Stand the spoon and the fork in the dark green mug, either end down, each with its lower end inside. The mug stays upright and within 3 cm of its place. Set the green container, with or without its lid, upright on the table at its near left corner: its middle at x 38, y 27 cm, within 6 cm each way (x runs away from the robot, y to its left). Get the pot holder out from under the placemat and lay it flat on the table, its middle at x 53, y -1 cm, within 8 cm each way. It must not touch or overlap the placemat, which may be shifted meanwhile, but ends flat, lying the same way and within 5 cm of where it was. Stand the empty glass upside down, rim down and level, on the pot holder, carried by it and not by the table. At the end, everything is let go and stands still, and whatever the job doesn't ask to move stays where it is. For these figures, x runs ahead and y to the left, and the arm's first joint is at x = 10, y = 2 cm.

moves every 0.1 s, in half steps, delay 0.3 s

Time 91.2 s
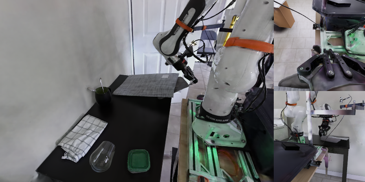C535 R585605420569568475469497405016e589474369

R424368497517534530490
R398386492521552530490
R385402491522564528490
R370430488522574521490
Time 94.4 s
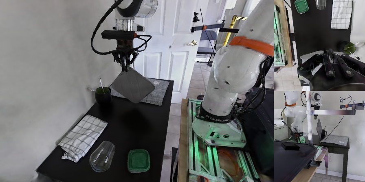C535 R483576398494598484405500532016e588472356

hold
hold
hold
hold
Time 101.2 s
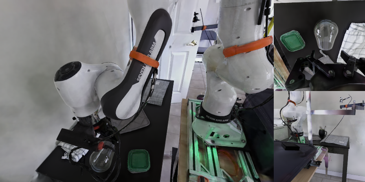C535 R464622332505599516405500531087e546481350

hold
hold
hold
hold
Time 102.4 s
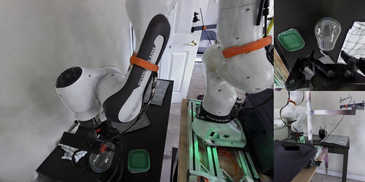C535 R464627334506598518404500529087e543482349

R482550465
R477532457495498504500
R478518460497498505500
R481510467497500505500
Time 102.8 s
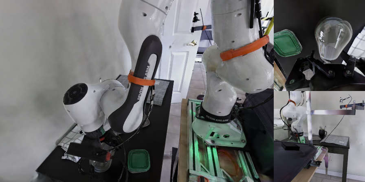C535 R465639333507598518403502526087e536487347

R486506477497500505500
R490506486
R493506493
R493506496
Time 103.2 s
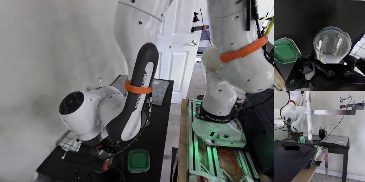C535 R463641328506598518403501525087e533490345

R493504496
R494504494
R494504494
R496504495
hold
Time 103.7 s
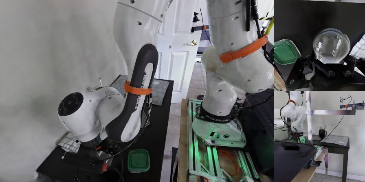C535 R462641327505598518403501525087e533490345

hold
hold
hold
hold
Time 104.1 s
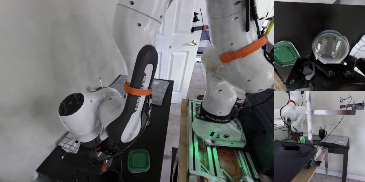C535 R462641327504598517403500525087e532490345

R502500501500500500460
R502500501500500500460
R502500501500500500460
R502500501500500500460
R502486501500500500460
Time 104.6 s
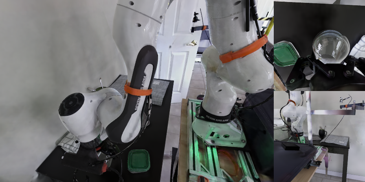C535 R462642327504598517403500525084e532490345

R502474501
R504446512493502500490
R504416524487504501490
R510402559468512506490
R520396591452516508490
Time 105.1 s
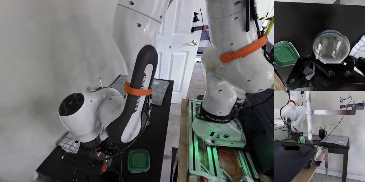C535 R462641327504598517403500525084e533490346

R529408618442520513490
R532430603454514513490
R534440600453514515490
R529456559464508512490
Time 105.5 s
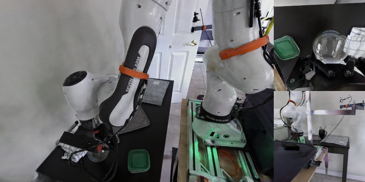C535 R460632334503600500406503533084e539485352

R528464553458508518490
R522472536463504517490
R528474549453506522490
R523474534460504518490
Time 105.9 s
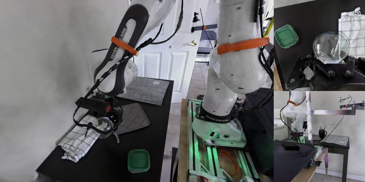C535 R463626351496597477409506542084e547480360

R529482537452504527490
R519480519461502525490
R526492531447504535490
R528502542436506545490
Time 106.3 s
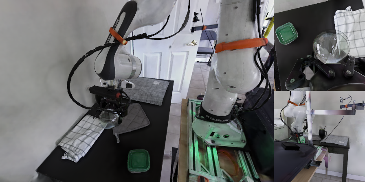C535 R466626360486591460412506546084e549479365

R531512560423510553490
R528520575423512558490
R519526578425514559490
R499528561440514550490
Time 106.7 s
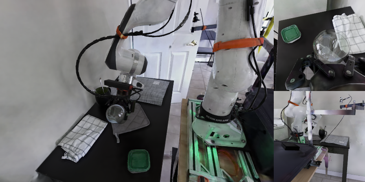C535 R473627366472575440412506548084e549481373

R482530543454510539490
R468526517471506527490
R460518503483500520490
R460502496490500515490
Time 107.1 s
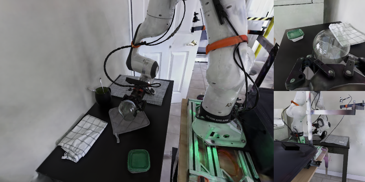C535 R482633378454543423415504553084e543492394

R465502499497500512490
R472502499499502509490
R475502498499502509490
R475502498497502508490
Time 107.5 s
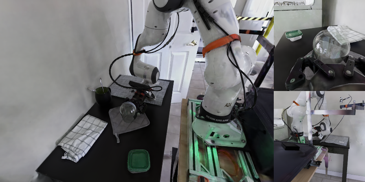C535 R481637379451533419415503553084e539501403

R475500498497502508490
R475500498498502506490
R475500498498502506490
R475500498498502506490
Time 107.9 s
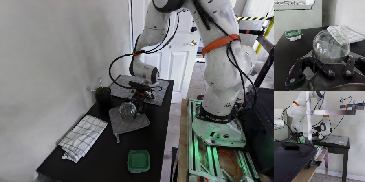C535 R481637379451533419415502553084e539502403

R479500499498502506490
R487500499
R493500500
hold
hold
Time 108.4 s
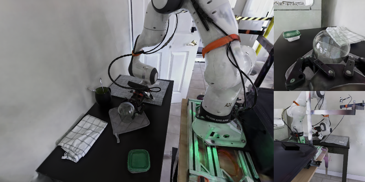C535 R478637379449531420415500553084e538502403

hold
hold
R500500500500500500514
hold
hold
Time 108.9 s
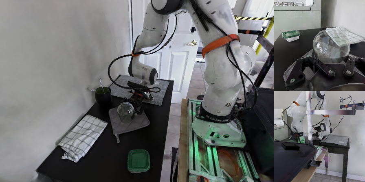C535 R478637379449530419415500553084e537503403

hold
R506496509
R509492515
R522486533
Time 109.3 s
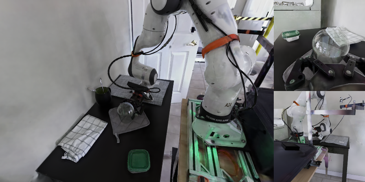C535 R477638379449530419415501553088e537504404

R534482548
R548462566503498499500
R556440576
R555396573514490492500
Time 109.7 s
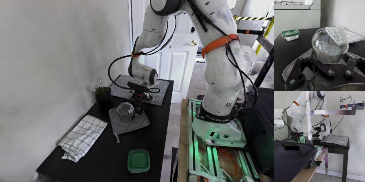C535 R478639381449531420416500554088e537504404

R552360564527482484500
R536320540548474473500
R525294513565470465500
R516292486584472461500
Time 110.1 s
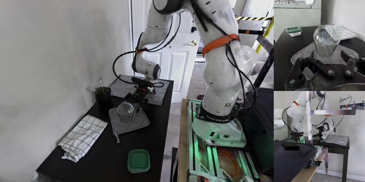C535 R484635392451535420414499552088e542500403

R514298466597474462500
R517314459601478467500
R522332462602482470500
R526374474582490479500
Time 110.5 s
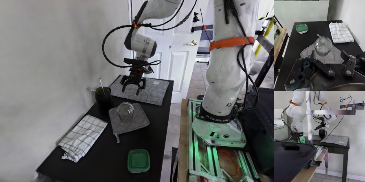C535 R484610398473563428406500535088e556482383

R528412489563496486500
R530458505539502491500
R528490515522504495500
R524506518512504496500
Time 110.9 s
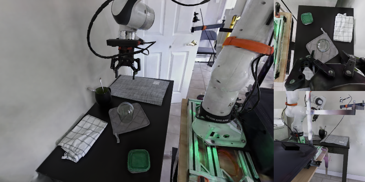C535 R482582390492593465402500522088e580472358

R523510517508504498500
R519508515508504498500
R516504515508504498500
R516502512506504499500
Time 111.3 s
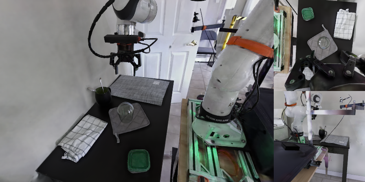C535 R484580390494596471402500521088e585472353

R512498508
R508494503
R506494499
R502496497
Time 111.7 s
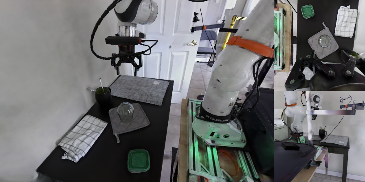C535 R485582392495596473403501523088e585472353

hold
hold
hold
hold
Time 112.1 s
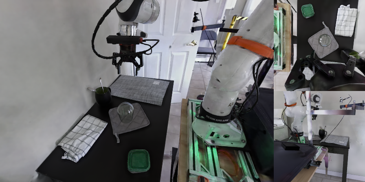C535 R486581392494596474403500523088e586473352

hold
hold
hold
hold
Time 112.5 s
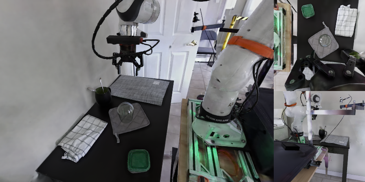C535 R486581392494597474403500523088e587473352

hold
hold
hold
hold
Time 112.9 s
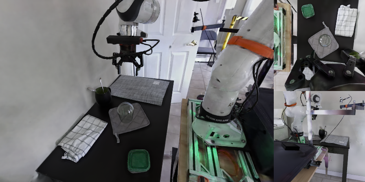C535 R486581392494597474403500523088e587473352

hold
hold
hold
hold
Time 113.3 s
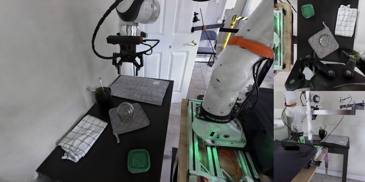C535 R486581392494596474403500523088e587473352

done
